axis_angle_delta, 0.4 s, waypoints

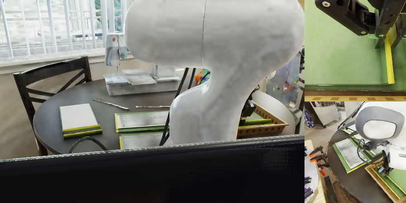R 446 -301 29, 0 0 -100, -100 -5 0, 14. Camera -407 143 433, 93 -14 -34, -15 -99 0

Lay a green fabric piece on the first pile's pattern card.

position: 0.2 -0.1 -0.1; rotation: 0.22 0.37 0.90 0.4; gripper: 0.0
